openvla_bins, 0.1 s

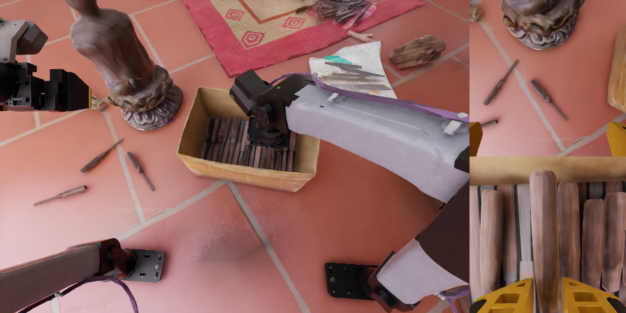R 91 -50 539, 12 10 99, 98 15 -13, 16. L -320 -103 348, 7 -2 100, 100 1 -7, 93. Camera 559, -4 -43 -90

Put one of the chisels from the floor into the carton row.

128 128 128 128 128 128 1 128 128 128 128 128 128 255
